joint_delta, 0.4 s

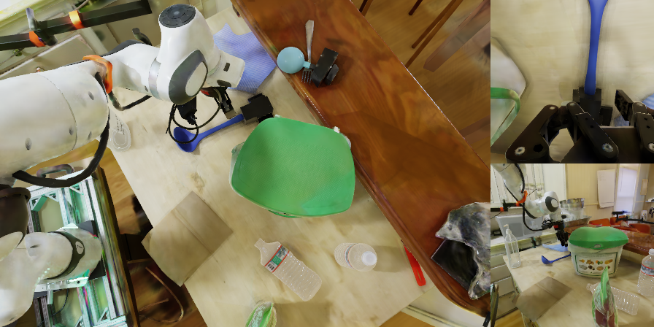R joints 2 15 27 -119 -28 134 38, 543 241 96, 16 -17 -97, -13 97 -20, 47. Camera 482 -124 945, 7 23 -97, 95 -30 0

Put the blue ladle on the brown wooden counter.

R508546481509462529523501
